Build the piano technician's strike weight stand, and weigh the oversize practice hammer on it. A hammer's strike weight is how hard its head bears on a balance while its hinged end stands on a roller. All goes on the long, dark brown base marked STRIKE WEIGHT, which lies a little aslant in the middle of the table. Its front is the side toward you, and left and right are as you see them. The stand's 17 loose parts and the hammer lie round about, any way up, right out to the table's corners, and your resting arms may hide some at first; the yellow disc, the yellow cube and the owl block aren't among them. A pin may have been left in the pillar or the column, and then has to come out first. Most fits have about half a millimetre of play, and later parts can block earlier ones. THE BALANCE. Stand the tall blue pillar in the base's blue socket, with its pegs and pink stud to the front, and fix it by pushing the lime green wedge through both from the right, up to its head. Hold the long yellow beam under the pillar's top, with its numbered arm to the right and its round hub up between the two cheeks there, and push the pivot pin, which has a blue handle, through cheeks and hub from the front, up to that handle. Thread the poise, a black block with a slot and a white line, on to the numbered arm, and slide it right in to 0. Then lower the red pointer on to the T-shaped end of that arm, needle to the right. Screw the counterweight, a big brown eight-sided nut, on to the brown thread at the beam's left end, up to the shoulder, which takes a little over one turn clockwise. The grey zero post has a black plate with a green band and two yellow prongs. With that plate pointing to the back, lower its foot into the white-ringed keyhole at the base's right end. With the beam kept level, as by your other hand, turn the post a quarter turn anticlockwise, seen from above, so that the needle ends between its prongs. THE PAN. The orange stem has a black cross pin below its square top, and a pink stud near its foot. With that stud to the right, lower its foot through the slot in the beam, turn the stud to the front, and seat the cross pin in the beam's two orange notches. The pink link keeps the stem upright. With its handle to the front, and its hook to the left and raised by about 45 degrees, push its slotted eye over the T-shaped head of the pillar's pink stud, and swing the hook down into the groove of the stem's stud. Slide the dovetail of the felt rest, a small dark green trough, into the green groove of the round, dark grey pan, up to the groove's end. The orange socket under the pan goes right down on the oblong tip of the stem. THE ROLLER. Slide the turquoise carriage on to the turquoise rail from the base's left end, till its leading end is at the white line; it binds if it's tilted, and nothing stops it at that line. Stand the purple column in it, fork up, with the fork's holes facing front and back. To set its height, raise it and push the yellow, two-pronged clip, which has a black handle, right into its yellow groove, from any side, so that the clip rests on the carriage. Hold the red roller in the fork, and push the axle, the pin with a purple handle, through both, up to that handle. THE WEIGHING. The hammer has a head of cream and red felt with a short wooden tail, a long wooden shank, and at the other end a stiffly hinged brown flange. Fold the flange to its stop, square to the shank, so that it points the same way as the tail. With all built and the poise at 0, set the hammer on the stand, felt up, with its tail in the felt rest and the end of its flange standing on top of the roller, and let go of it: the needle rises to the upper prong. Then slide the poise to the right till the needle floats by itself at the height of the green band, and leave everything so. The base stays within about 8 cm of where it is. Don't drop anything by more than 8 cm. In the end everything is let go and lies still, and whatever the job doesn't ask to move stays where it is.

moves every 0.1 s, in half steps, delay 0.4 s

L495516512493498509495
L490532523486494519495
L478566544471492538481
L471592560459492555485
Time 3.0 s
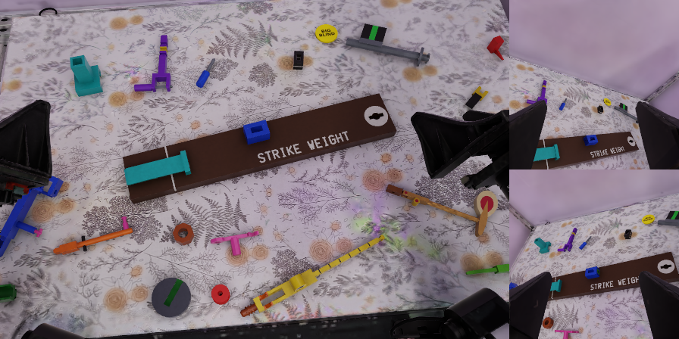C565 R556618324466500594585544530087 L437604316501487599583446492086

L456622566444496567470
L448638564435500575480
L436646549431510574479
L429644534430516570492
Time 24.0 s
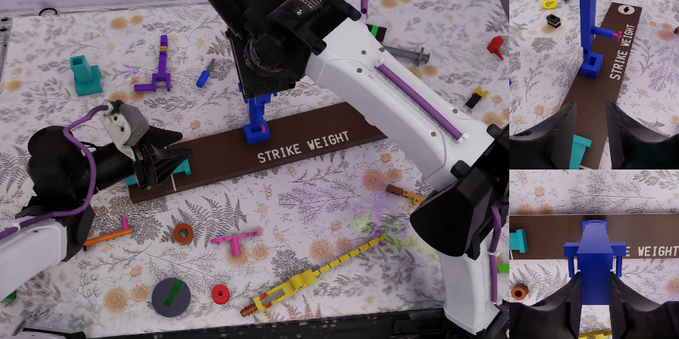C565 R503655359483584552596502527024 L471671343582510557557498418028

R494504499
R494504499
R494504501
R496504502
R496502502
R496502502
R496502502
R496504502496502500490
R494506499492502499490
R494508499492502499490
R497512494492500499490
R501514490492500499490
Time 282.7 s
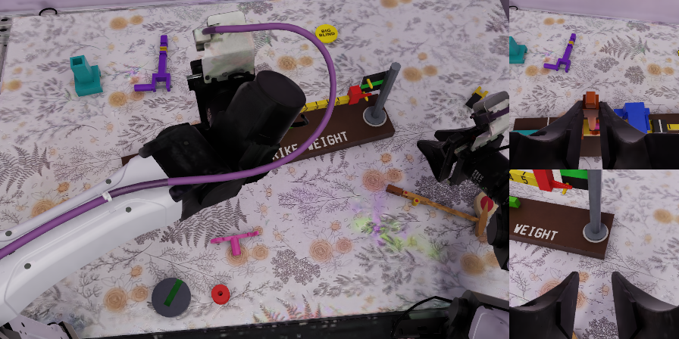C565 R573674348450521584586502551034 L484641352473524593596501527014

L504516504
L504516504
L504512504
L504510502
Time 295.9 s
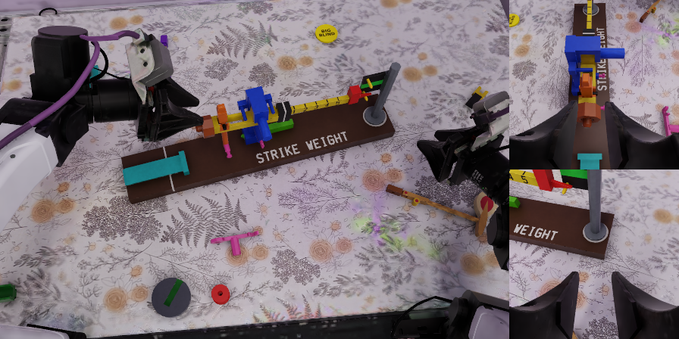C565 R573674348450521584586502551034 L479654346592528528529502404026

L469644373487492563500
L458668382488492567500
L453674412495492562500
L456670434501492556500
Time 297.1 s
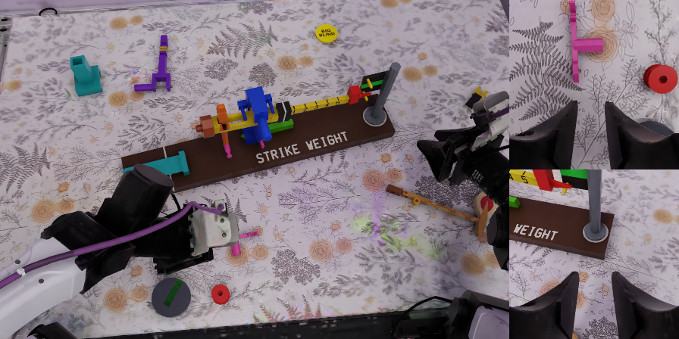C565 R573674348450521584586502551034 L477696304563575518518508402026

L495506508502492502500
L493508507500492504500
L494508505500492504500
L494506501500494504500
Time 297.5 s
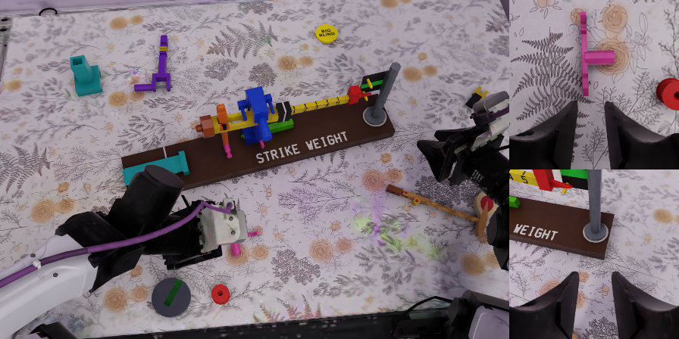C565 R573674348450521584586502551034 L480697307564574522519512403026

L496504500
hold
hold
hold
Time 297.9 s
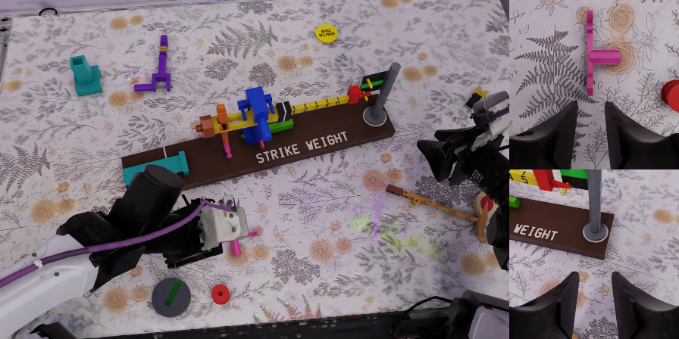C565 R573674348450521584586502551034 L479697308562575524522513403026

hold
L510508505500504498500
L517516508
L519522508
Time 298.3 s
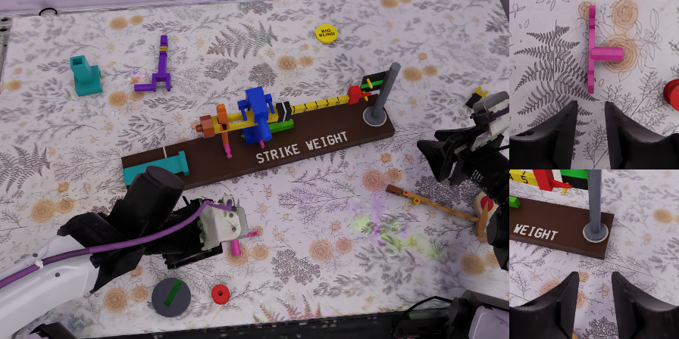C565 R573674348450521584586502551034 L479698308561575525524513404026

L520522506
L517516508
L517512510
L515510507
L511510507
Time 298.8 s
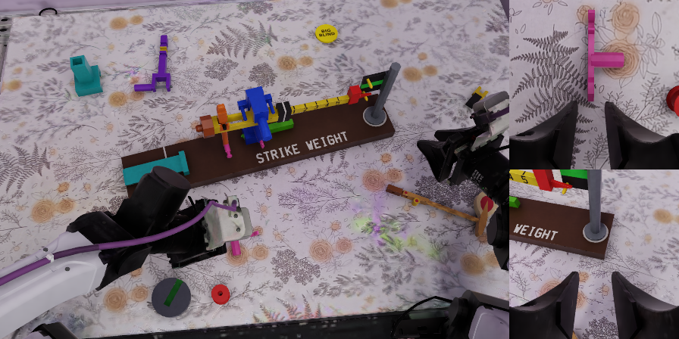C565 R573674348450521584586502551034 L480701309561576524522512403026

L509510507
L509512507
L510512505
L506508503
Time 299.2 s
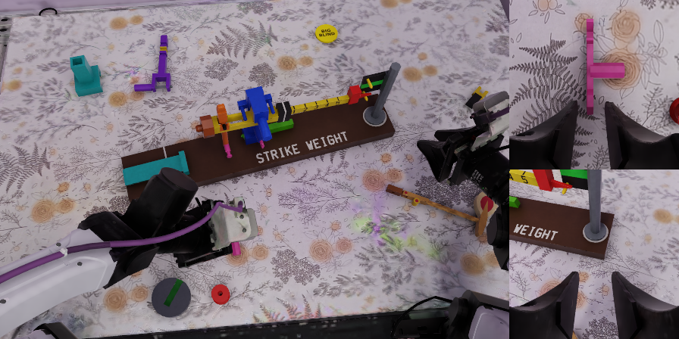C565 R573674348450521584586502551034 L482703310562575524522512403026

L504504502
hold
hold
hold
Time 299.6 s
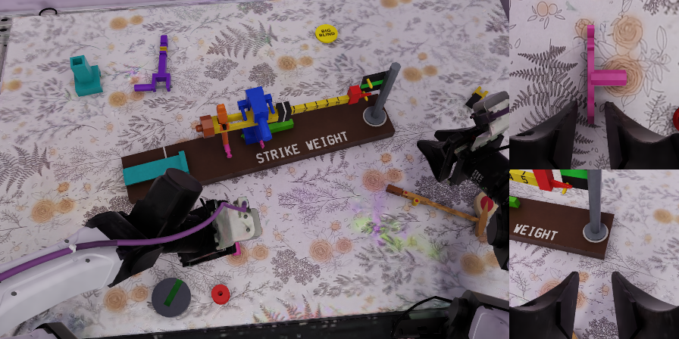C565 R573674348450521584586502551034 L484704310562575524522513403026

hold
L498502500500500500474
L500502500500500500474
L500500500500500498484
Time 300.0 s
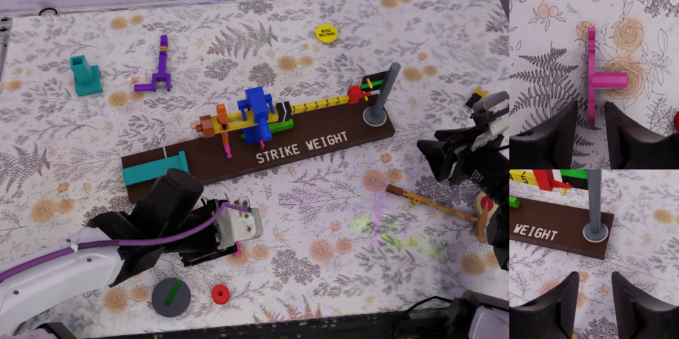C565 R573674348450521584586502551034 L484704311562575524522513403026

L500500500500500500495
L500500500500500500494
L498500498500500500494
hold
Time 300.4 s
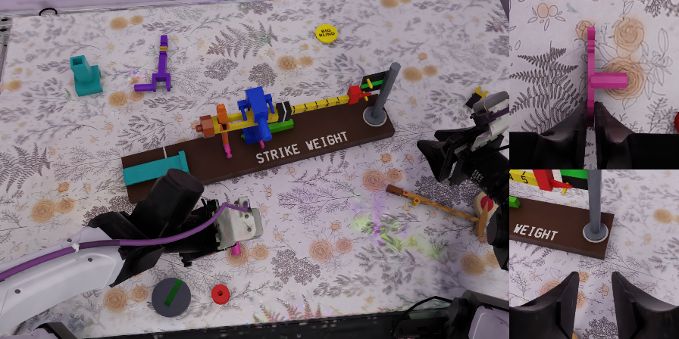C565 R573674348450521584586502551034 L484704311562575524522513403006

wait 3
R478490498493498507500 L498478498
R458482496488496517500 L498456498
R420462491475494534500 L509414515503490488494
R393442487464494547500 L523374538508478477494
R372422473453498558500 L544330568512458449494
R361418456442500565500 L555308585514444427494
R365420436432504566500 L549306585511440415494
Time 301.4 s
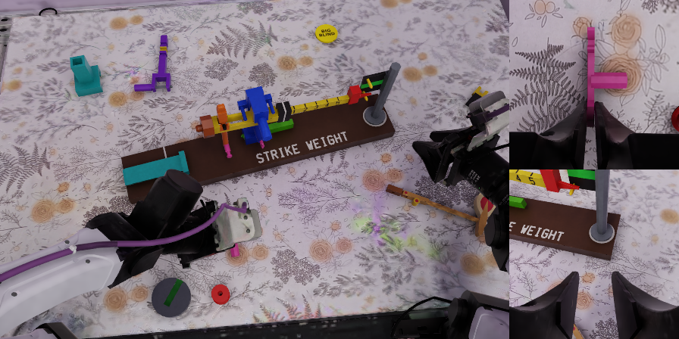C565 R569673347447521582585506553034 L483704309562575523522512403006

R372424427424506566500 L547298586514440405494
R385424416420510563500 L540304574514450409494
R393422408418510561500 L531314563514460413494
R405426412421512555500 L518348546512472431494
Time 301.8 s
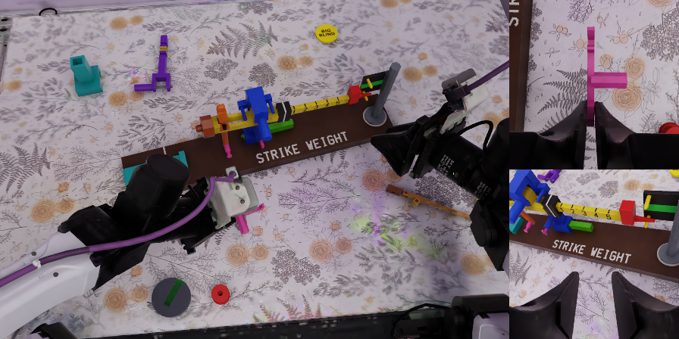C565 R547662342434520573574534558034 L488685315570561537541509409006

R415428420425512550500 L509376535511480445494
R425458465441516535500 L504412522509486463494
R433484506458516524500 L500434518510490475494
R449504538473518512500 L499452514510492483494
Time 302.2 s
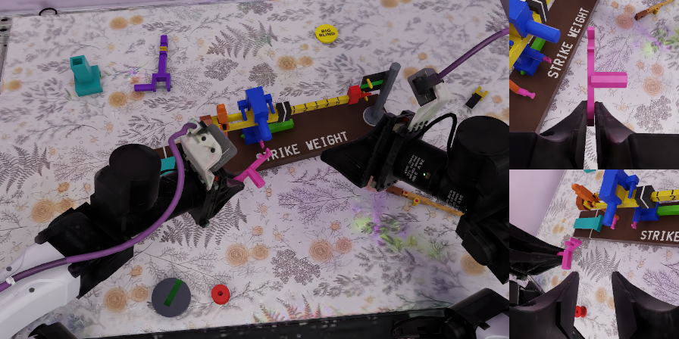C565 R525650327424522561556570544034 L494664324577531556561492421006

R460504549485516509500 L497460512509494489494
R475484534497512510500 L495466510509496491494
R486456519507508515500 L495468510509496493494
R491450513509506513500 L495470510509496493494
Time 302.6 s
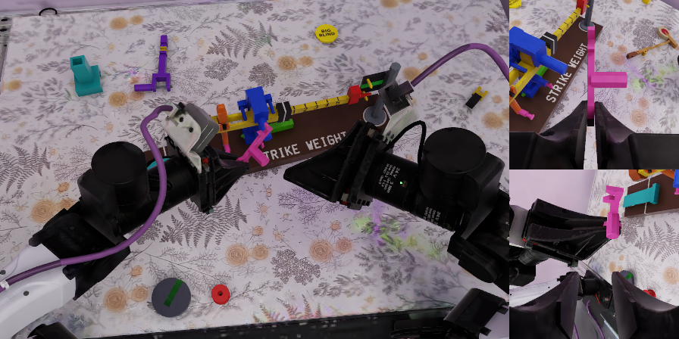C565 R512644317420525555544587523034 L496655326577519561564482425006

R493456511509504511500 L497476508506498495494
R493460509507504509500 L500486504
R495464510507504509500 L500492502
R495470508505502506500 L502496500
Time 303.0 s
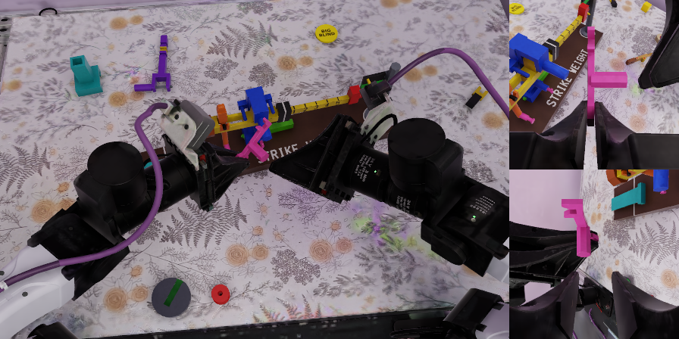C565 R509650321424531557546588514034 L496653327577516562564481426006

R497482506504502504500
R500494502
hold
hold
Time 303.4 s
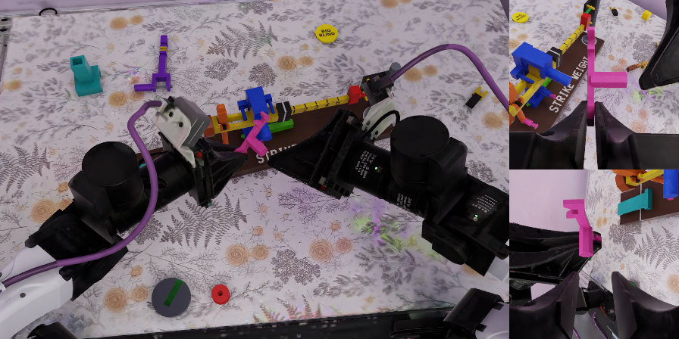C565 R508646322424528558544589516034 L495651328576513563565482426006

R500504498
hold
hold
hold
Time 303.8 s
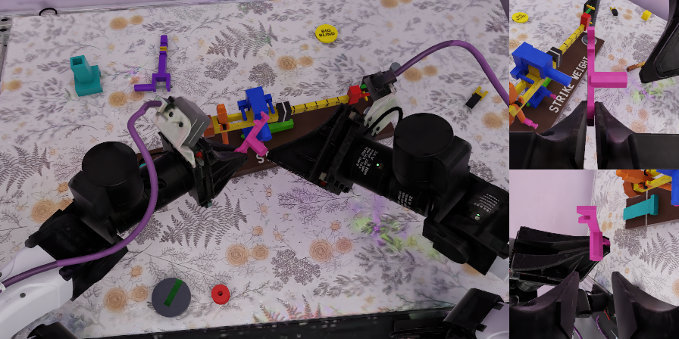C565 R508644323424525559542589516034 L495651328576513563565482426006

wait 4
R487508509
R478512518
R474512522
R474506524
R476492520
R478484518506500505500
R478486518506500505500
R482488519
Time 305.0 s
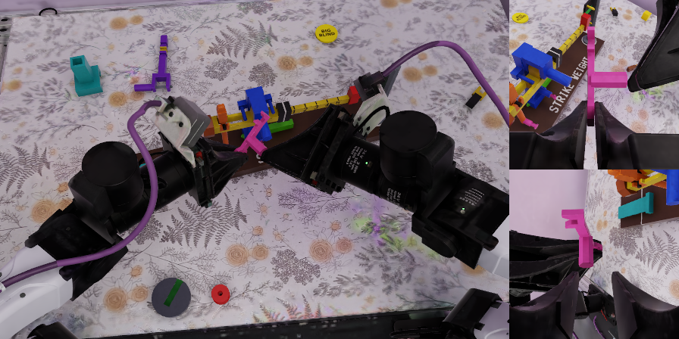C565 R505648324424529558545588514034 L495651328576513563565482426006

R483492517
R485492515
R485490513
R489488511
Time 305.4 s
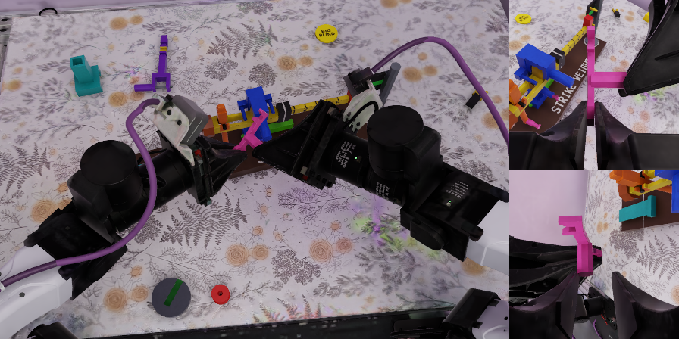C565 R503648326424529558545588515034 L495651329576512564565482426006

R493488509
R495488508
R495488506
R495490506
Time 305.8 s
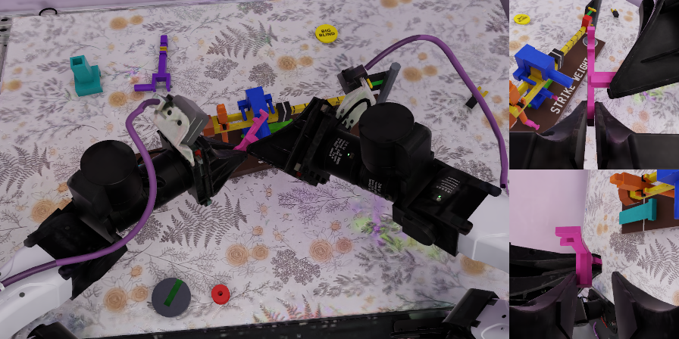C565 R501649328424529558545588515034 L495650328576512564565482426006

R495490506
R495492506502500502466
R498494504502500500466
R500498502500500500478
R502502502500502498487
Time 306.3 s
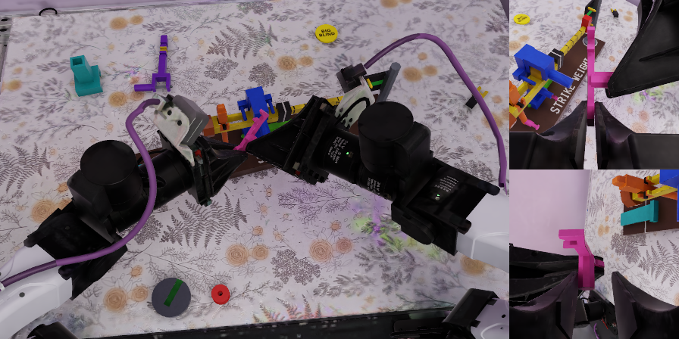C565 R501648328424528558544588516034 L495650328576512564565482426006

R502502502500502498487
R502502502500502498487
R502502504
R502502504
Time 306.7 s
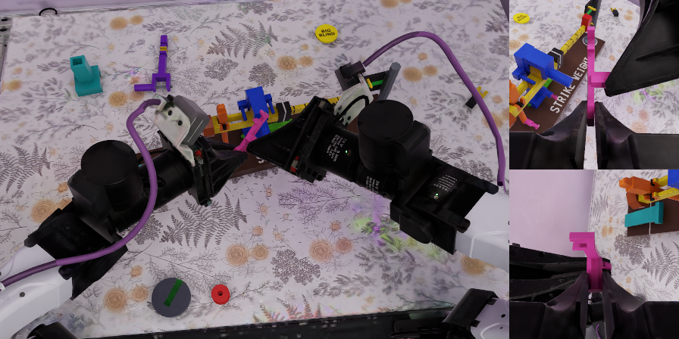C565 R500647328423526558543589516014 L495651328576513564565482426006

R502502502
R502502502
R502502502
R502502502
R502502502
R502502502
R502502502
R502502502
R502502502
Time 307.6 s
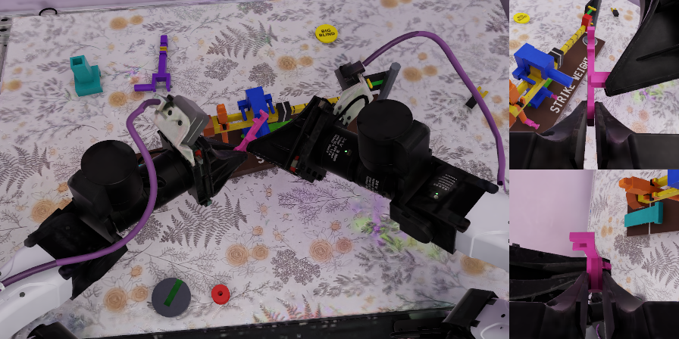C565 R500647328423527558543589516014 L495651328576513564565482426006

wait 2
L500500500502500500515
L500500500502500500515
L500500500500500500514
R497500492500494500490
R495500488498492502490
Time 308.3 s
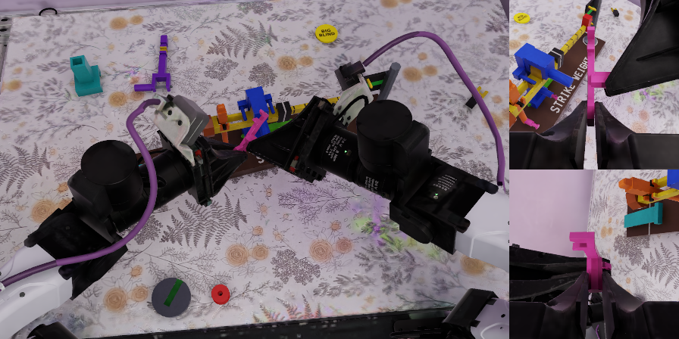C565 R500647328424527559543589516013 L495651328576513564565482426006

R495500488498492502490
R495500488498492502490
R495500490498492502490
R497500492498494502490
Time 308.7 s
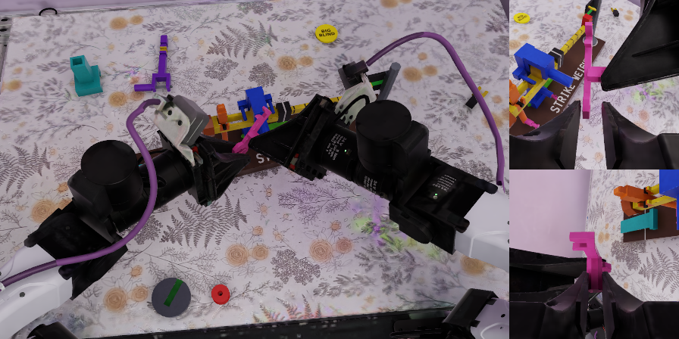C565 R501648330426527562545588515013 L495651328576513564565482426020

R499500494
hold
hold
hold
hold
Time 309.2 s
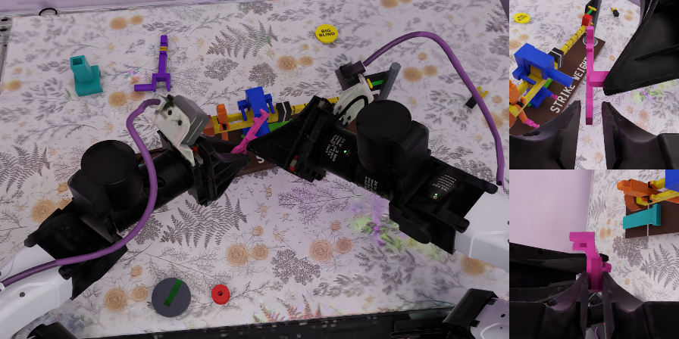C565 R500648329424527559544589516013 L495651328576513564565482426020

L487498489
L474496478
L474496478
L468504473
L468526477493500507500
L468538477491500509500
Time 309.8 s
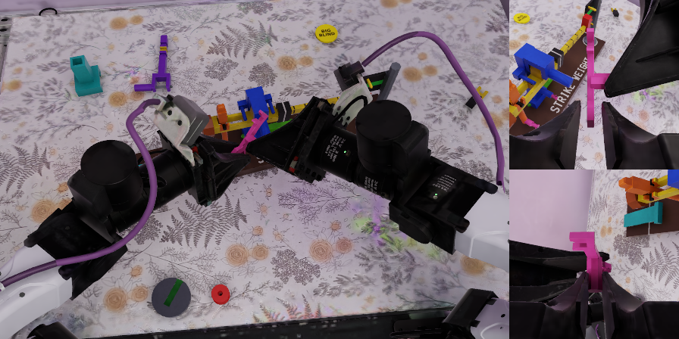C565 R500647328423527558543589516013 L495650328576512564565482426020

L468542479491500509500
L471544481489500509500
L477544486489500509500
L479544486489500509500
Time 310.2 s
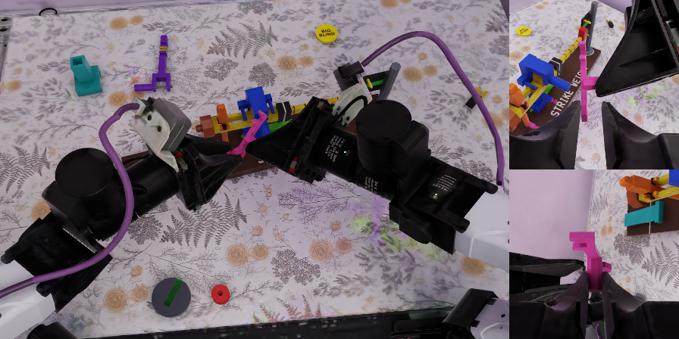C565 R499647328423527558543589516013 L492644325577507563564483425020

L479544486489500509500
L477542484491498509500
L479540486491498509500
L483542490491498509500
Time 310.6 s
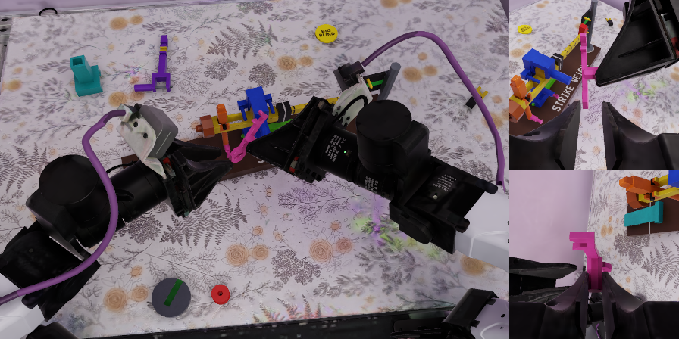C565 R500647328423527558543589516014 L489643323577507563563483424020

L486544495489498509500
L488546499489498509500
L488544499489498507500
L490542499491498507500
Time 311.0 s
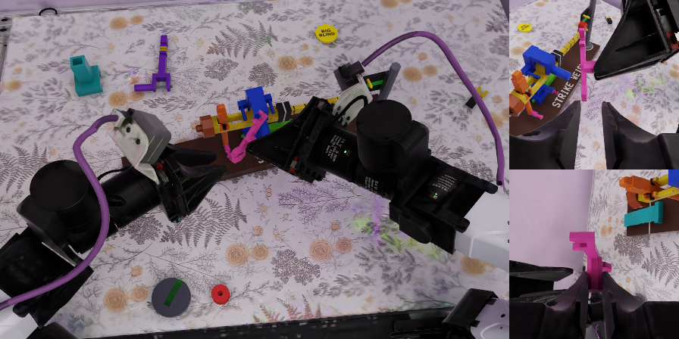C565 R500647328423527558543589516014 L488643321577507563563483424020

L492538497491498507500
L496522498496500504500
L498506500
hold
